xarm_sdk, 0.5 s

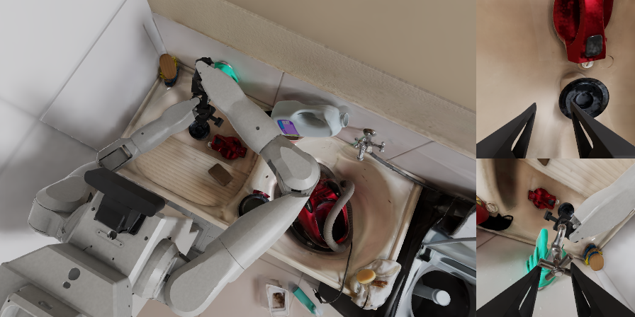R 591 91 530, 9 10 -99, -41 91 6, 48. L 607 139 158, 13 -8 -99, -99 9 -13, 57. Camera 202 -247 1549, 20 10 -97, 47 -88 0
right.set_servo_cartesian([591.1, 90.7, 529.7, 176.6, 7.2, -156.2])
right.set_gripper_position(452)
left.set_servo_cartesian([607.2, 139.2, 158.1, -172.2, -3.6, -95.4])
left.set_gripper_position(542)

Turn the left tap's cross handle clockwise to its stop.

right.set_servo_cartesian([591.1, 92.0, 529.2, 176.7, 7.3, -156.0])
right.set_gripper_position(237)
left.set_servo_cartesian([607.3, 139.5, 158.2, -172.2, -3.6, -95.4])
left.set_gripper_position(546)
